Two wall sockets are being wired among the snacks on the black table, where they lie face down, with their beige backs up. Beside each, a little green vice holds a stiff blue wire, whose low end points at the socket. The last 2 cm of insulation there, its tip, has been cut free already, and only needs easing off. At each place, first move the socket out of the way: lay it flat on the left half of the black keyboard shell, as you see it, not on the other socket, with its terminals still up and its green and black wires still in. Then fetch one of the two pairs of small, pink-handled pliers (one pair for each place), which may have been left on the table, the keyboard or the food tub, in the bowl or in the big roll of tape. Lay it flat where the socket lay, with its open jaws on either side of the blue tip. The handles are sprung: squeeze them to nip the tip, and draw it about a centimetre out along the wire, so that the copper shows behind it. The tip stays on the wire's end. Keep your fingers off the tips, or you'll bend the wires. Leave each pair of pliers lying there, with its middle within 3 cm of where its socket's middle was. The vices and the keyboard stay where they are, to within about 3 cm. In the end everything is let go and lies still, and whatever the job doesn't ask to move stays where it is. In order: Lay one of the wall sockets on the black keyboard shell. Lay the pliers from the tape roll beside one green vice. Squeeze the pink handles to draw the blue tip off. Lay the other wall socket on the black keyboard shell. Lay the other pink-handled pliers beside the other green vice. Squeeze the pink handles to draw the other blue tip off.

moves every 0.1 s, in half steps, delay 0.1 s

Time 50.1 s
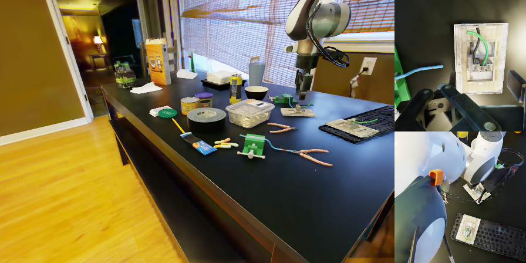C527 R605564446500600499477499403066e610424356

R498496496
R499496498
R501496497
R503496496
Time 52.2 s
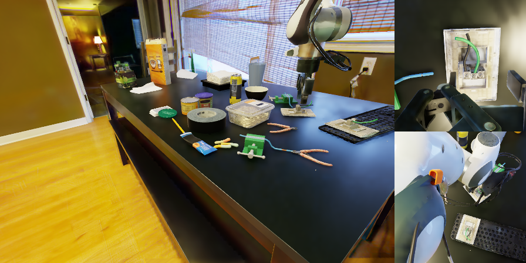C527 R606568442501600497476498403066e609425357

R494546516504496503500
R493544519504496505500
R494542520504496505500
R492540521504496505500
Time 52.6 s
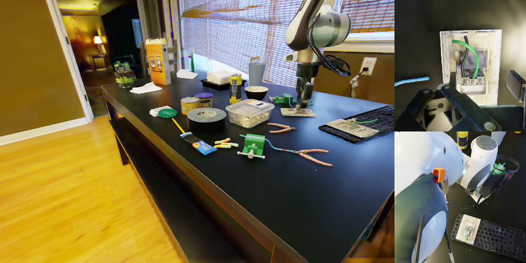C527 R606572442502600497477498403066e609427358

R492540521504498505500
R493540523504498505500
R493534523504498505500
R494528525503498507500
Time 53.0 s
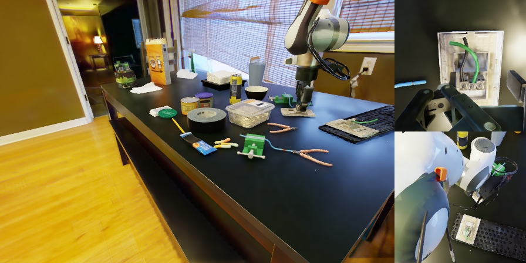C527 R606575441503600497477498403066e608428359

R492522526503498507500
R493520528503498507500
R492520526505498506500
R491520524505498506500
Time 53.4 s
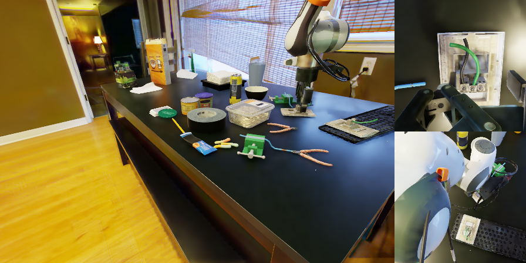C527 R606576441502600497478498403066e608429360

R492520521
R496514515
R498508510
R498502505
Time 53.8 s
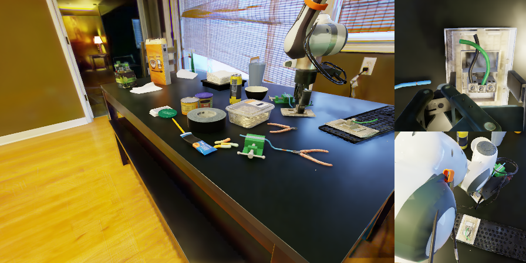C527 R605578444500600499478499402066e609431362

hold
R499496498
R498496496
R500496496
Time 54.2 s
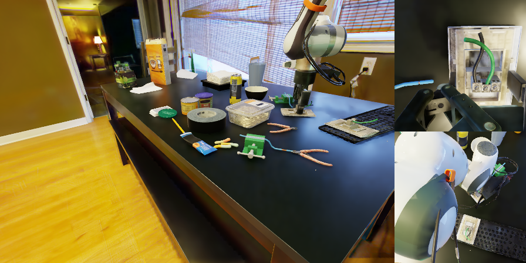C527 R605579445500600500478500402066e609431362

R500496496
R500496496
R500496496
R500496496
R500496496
R500496496
R500496496
R500496496
R500496496
R500496496
R500498496
R500498496
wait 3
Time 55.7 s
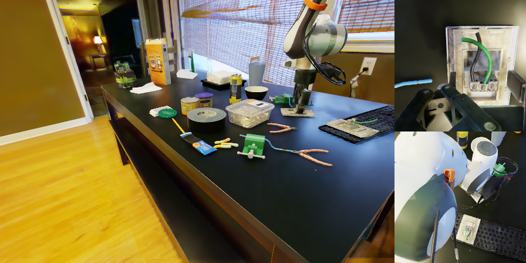C527 R605578444500600499479499402066e609431362

hold
hold
R503500501499500498460
R503500501499500498460
R503500501499500498460
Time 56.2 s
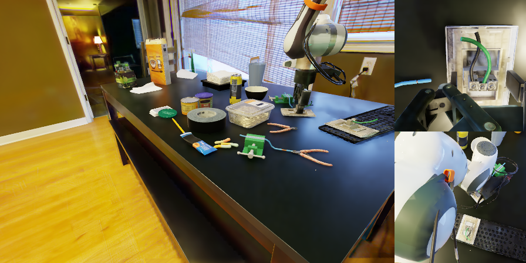C527 R605578444500600499479499402059e609431362

R503500501499500498460
R503502501499500498460
R503502501499500498460
R501502502498502501460
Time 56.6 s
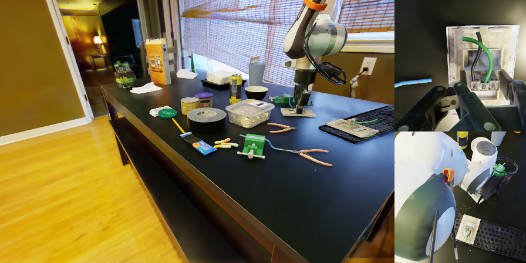C527 R605578444500600499479499402043e609431362

R500502500498502501460
hold
hold
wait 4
R501478502
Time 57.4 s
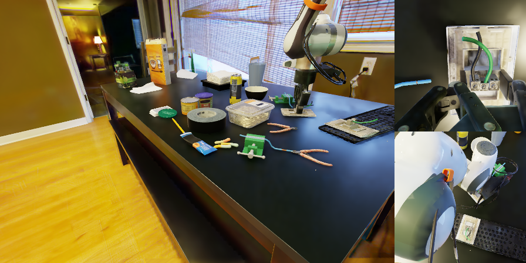C527 R605578444500600499478499402043e609431362

R501454502
R507410497500508500490
R514370491502516499490
R550372456502540499490
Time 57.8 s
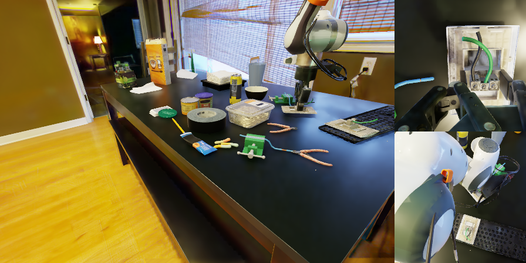C527 R606573445499600498475498403043e610428359

R582390417501560497490
R610432381499578498490
R619464364500588500490
R619482359502592499490
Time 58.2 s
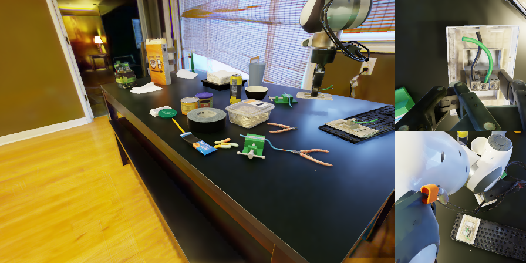C527 R619559437500600498447498416043e614417350

R615490365504594500490
R609494371507586501490
R606498379507576501490
R582522401509550500490
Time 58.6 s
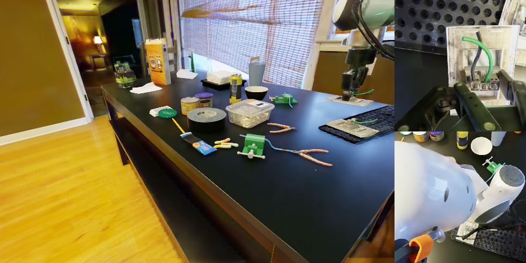C527 R639559418500600495414498449043e619410343

R562546426509528500490
R532556456509512500490
R517562479506502499490
R509556496505498497490
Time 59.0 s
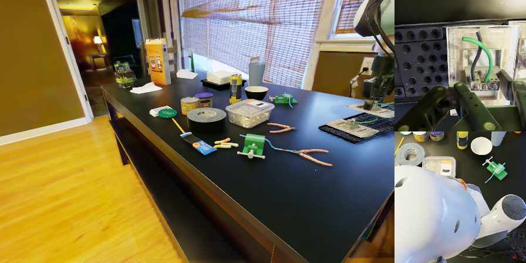C527 R648564406498600497406497466043e623409341

R509550505505496497490
R509546509505496497490
R511542515507494497490
R512530516507494497490
